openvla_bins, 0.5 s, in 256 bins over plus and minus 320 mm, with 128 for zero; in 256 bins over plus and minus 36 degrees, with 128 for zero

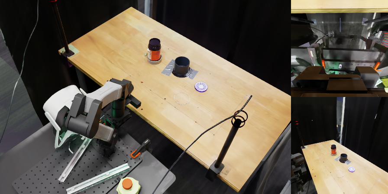R -159 150 1286, -10 67 73, 73 55 -41, 31. Camera 1137, 0 -62 -78

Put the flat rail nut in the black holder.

128 128 128 127 128 128 107
